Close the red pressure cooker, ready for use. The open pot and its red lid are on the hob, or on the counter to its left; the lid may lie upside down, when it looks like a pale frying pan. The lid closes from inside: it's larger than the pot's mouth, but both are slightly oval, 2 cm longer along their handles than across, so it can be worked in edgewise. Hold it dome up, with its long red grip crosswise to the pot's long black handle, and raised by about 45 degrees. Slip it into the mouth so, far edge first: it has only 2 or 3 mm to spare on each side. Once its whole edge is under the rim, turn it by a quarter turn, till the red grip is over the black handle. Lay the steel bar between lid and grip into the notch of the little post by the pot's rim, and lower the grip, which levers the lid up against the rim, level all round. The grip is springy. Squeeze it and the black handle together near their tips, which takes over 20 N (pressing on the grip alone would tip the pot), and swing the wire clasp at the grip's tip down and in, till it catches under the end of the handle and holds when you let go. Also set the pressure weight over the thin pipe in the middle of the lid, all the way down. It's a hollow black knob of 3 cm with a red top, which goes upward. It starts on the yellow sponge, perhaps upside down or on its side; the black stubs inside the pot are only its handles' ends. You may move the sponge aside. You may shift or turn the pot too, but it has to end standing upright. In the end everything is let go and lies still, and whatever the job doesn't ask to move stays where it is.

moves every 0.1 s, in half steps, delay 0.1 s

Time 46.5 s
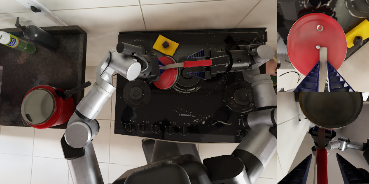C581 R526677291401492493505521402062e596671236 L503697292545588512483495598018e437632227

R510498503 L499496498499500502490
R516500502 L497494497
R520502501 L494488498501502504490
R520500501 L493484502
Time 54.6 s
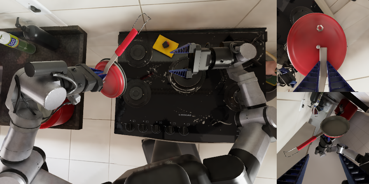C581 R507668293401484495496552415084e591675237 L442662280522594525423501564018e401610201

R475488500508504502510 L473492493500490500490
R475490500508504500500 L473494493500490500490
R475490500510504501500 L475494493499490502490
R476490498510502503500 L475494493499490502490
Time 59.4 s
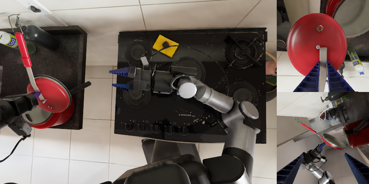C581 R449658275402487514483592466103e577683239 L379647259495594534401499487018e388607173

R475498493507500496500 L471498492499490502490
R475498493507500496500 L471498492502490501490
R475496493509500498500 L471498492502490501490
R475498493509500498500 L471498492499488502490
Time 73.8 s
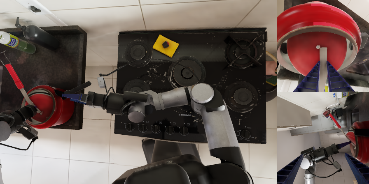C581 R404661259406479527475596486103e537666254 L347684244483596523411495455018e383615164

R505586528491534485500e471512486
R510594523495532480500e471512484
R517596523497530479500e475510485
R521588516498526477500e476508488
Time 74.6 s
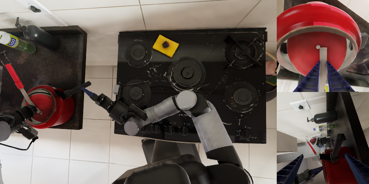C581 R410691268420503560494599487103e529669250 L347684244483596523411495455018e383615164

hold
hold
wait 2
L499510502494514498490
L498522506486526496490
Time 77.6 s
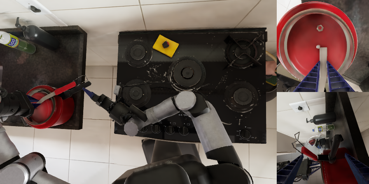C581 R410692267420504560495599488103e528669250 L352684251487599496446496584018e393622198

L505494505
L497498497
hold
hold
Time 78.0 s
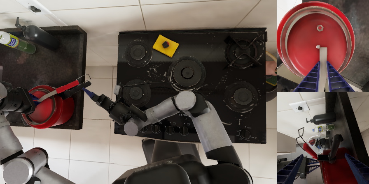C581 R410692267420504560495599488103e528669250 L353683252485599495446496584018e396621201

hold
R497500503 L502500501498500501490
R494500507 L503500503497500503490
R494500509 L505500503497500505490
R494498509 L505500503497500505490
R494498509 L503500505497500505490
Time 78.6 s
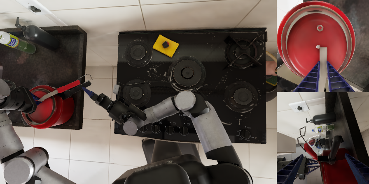C581 R409692269420504560496599488103e528669249 L354683252483598492446497584018e396621202

R495498505
R495498505 L502500501
R493498504 L500498500
R492500506
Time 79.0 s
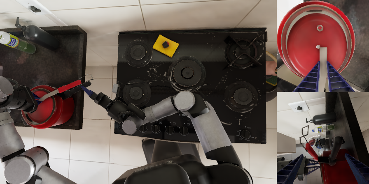C581 R408692270420504560496599488103e527669249 L354683252481598491446497584018e397621202

R492500506 L502500501
R492498508 L502500501498500501490
R492498508 Le507492504
R492500506 L502498501
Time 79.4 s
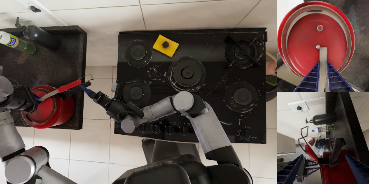C581 R406692271420504560496599488103e526668249 L354683253481598491446497584018e397621203

R492500506
R495498503
R495498505
R492498506 L502502501
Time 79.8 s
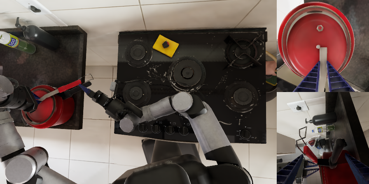C581 R405693272420504560496599488103e525668249 L354683253480598490446497584018e398620203

R492498506
R492498506
R492498506
R492498508
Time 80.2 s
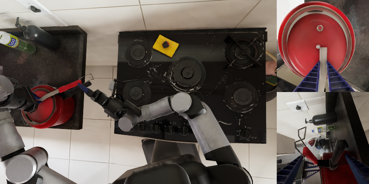C581 R403692273420504560496599488103e524668248 L355683253480598490446498584018e398620203

R492498508 L501500502
R492498506
R495498505
R497502503499498502489 L502498501499500504490
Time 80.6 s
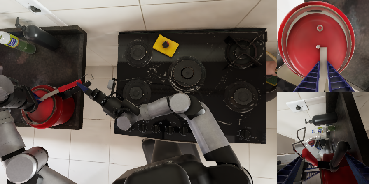C581 R402692274420504560496599488103e523668248 L355683253480598490446497584018e398620203

R498504501498498501489
R502506501498500501489 L501496502497502505490
R502504501499500504494 L501496502497500505490e510492509
R501504502499500504492 L503496503497500505490
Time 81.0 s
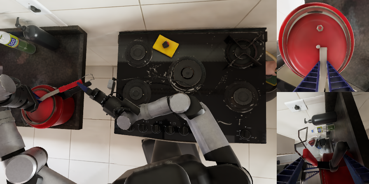C581 R402693274420503560494599486091e523668247 L355682253477597489446497584018e398619203

R500504500497500503494e496496501 L502496501496500507490
R500502500497500503493 L502496501496500507490
R500502500498500501495 L504496501497500505490
R502502501497500503494 L504496501497500505490
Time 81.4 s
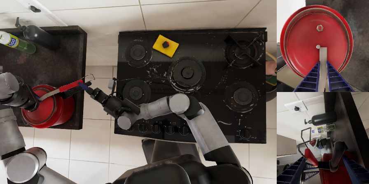C581 R402694274420503560492598485085e522668247 L355681253474596487446497584018e400618204

R502502501497502503495 L504496501497500505490
R502504501497502505492 L502496501494500507490
R500504500497500505493 L502494501494500507490
R502504501497500505492 L502494501496500507490
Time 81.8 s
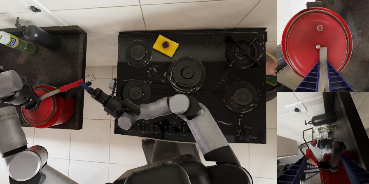C581 R402695274420502560489598483080e522669246 L355680253471594484447498585018e401618205

R502504501496500507494 L500496500496500507490
R500502500497500505495 L500500500497500505490
hold
hold
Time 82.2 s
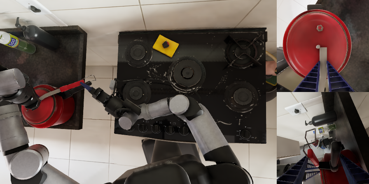C581 R402695275420500560486597481075e523671246 L356679254468593482447498585018e402618206

hold
R500502500498500501489 L499502498499498502514
R500506500497500503489 L499502498499500502511
R500504500497500503485 L509496504500500500509
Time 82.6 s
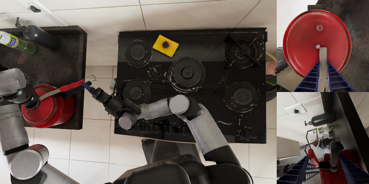C581 R402696275420500560485597480070e523671245 L355679254467593482447497585027e402617207

R500502500498502501487 L519490507500496500500
R500500500498502501490 L524484510501496502500
R500500500499500502491 L523482508503498503500
R500500500499500502492 L523484508
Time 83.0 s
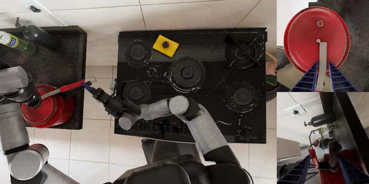C581 R402696274420500560484596479066e522672245 L360677256466593483445495583028e403616207

R500502500498500501492 L523484508502498501500
L517490507
R500502500498500501460 L517496507500498500500
L524502510501496502500
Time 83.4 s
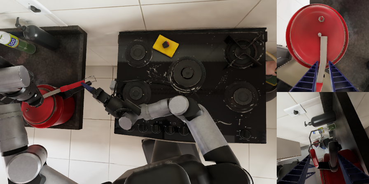C581 R402697274420500560484596478065e522672245 L362675257466593484444494583028e404614206

R500502500498500501460 L530502512
R500502500498500501460 L528502512501498502500
R500502500498500501460 L527502513503496503500
R500502500 L527502513
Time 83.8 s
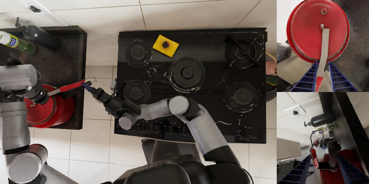C581 R402697274420500560483596477063e522672245 L368675260464592484441491580028e405613207

R500504500498500501490 L527502513502498501500
L526502511
L526502511501498502472
L526502511503496503472
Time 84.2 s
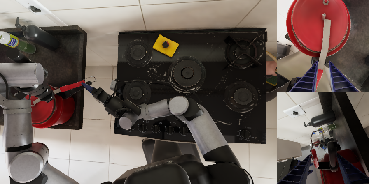C581 R402697275420500560483596477062e522672244 L373676263464592485440489579015e406613208

L528504512503498503485
L528504512
L527502513501498502500
L527502513503496503500
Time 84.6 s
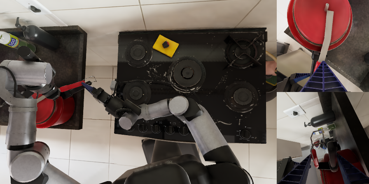C581 R402697275420500560483596477062e522672244 L378676265462591486439486578000e408612209

L528502512
L524502510502498501500
L526502513503496503500
L526502513
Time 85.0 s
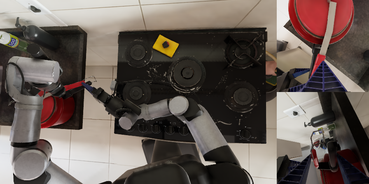C581 R402697275420500560483596476062e522672244 L383677267461591487437484576000e410612211

L527504513501498502500
L526502511503496503500
L528502512503496503500
L527502513
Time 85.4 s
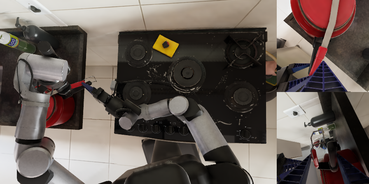C581 R402697275420500560483596476062e522672244 L388677270460591488435481574000e412612212

L527502513504498501500
L522500510504496501500
L524502510501496502500
L526504513503496503500
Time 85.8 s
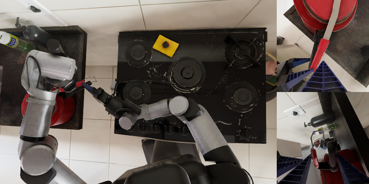C581 R402697275420500560483596476062e522672244 L394678273458590489434478572000e415613215

L526502513503496503500
L526502513503496503500
L528502512
L526502511503496503500
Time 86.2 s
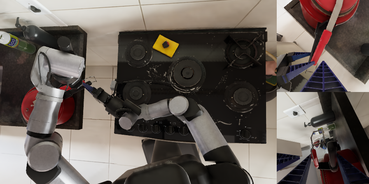C581 R402697275420500560483596476062e522672244 L399679276457590490433475570000e419613217

L526502511503494503500
L522502510
L520504509503496503500
L522506510503494503500
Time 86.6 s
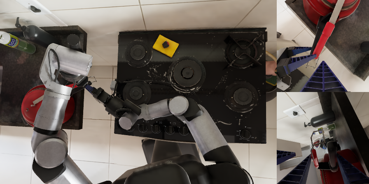C581 R402697275420500560483596476062e522672244 L404679278456589491431472567000e423614219

L526510513503496503500
L524510512503496503500
L522510512503496505500
L522510510503494505500
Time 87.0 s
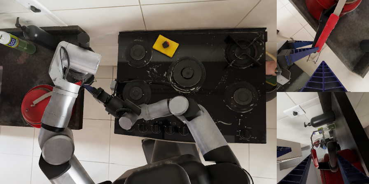C581 R402697275420500560483596476062e522672244 L409681281454588492430470565000e427615221

L522510510503494503500
L518510509
L515516506501496502500
L511524505503496503500
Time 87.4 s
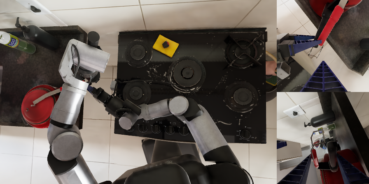C581 R402697275420500560483596476062e522672244 L414683283452588493429466561000e432618223

L511528505503496503500
L514528504
L513526505501496502500
L511526505503496503500
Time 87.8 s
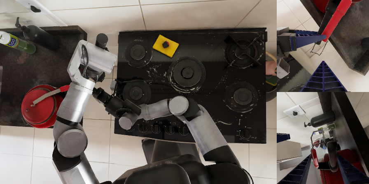C581 R402697275420500560483596476062e522672244 L416688285451587493428464559000e434620225

L511526505503496503500
L510520503
L502520501
L497520497
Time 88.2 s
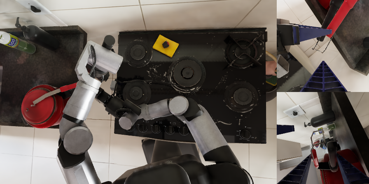C581 R402697275420500560483596476061e522672244 L418692286450587494427462557000e436622225

L497522495
L499520498e495518503
Re495492503 L497520497
Re495492503 L502520494
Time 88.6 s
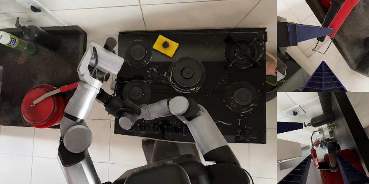C581 R402697275420500560482596476061e522672244 L418696286450586494427462557000e435625226

L499514498
L499512498
L499512498
L499514498
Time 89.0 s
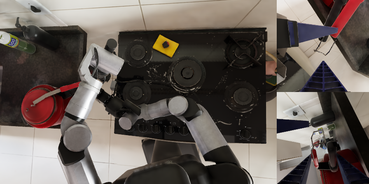C581 R402697275420500560483596476061e522672245 L418698286450587494427462557000e435626226

L499512498
L499512498
L499512498
L499514498
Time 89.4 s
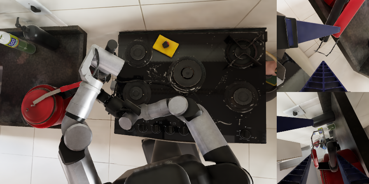C581 R402697275420500560483596476061e522672245 L418700286450587494427462557000e434627226

L501514498
L499512498
L499512498
L499512498
